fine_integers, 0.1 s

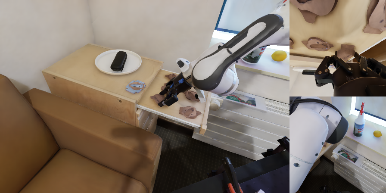R 548 201 -25, 20 54 -81, -92 38 2, 73. Camera 45 432 492, 70 -21 -68, -24 -97 5
54755,20051,-2508,-14379,21638,4880,7320

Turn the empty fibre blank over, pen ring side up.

54351,19962,-2869,-13466,20072,6005,5636
